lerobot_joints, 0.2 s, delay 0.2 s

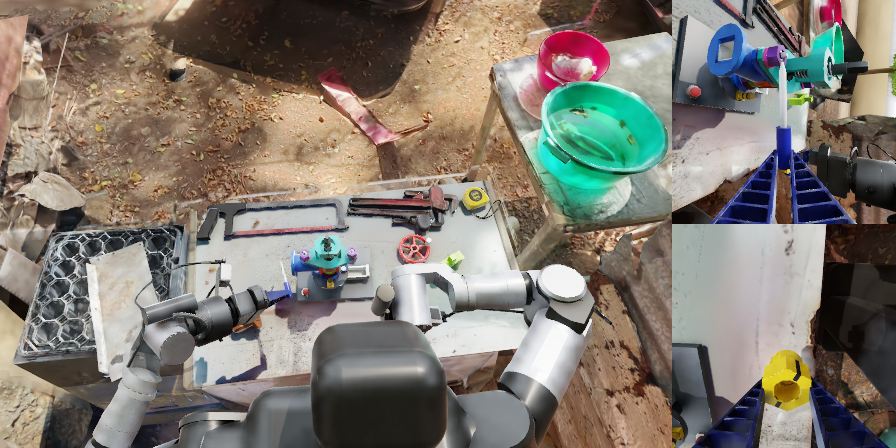R joints -71 -57 70 -130 -75 83 87, 241 -109 111, -2 0 -100, -100 -5 2, 38. L joints 5 55 7 -133 93 54 47, 327 130 230, 44 -76 -48, 11 -48 87, 13. Camera 18 17 1204, 44 -1 -90, -6 -100 -2
{"right_j1.pos": -71.3, "right_j2.pos": -56.9, "right_j3.pos": 69.8, "right_j4.pos": -130.3, "right_j5.pos": -74.6, "right_j6.pos": 82.7, "right_j7.pos": 86.7, "right_grip.pos": 37, "left_j1.pos": 5.1, "left_j2.pos": 54.5, "left_j3.pos": 6.9, "left_j4.pos": -132.6, "left_j5.pos": 92.7, "left_j6.pos": 54.3, "left_j7.pos": 46.8, "left_grip.pos": 13}

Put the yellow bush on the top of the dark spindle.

{"right_j1.pos": -81.2, "right_j2.pos": -57.0, "right_j3.pos": 56.5, "right_j4.pos": -128.0, "right_j5.pos": -91.4, "right_j6.pos": 92.8, "right_j7.pos": 87.5, "right_grip.pos": 23, "left_j1.pos": 5.1, "left_j2.pos": 54.5, "left_j3.pos": 6.9, "left_j4.pos": -132.6, "left_j5.pos": 92.7, "left_j6.pos": 54.3, "left_j7.pos": 46.8, "left_grip.pos": 0}
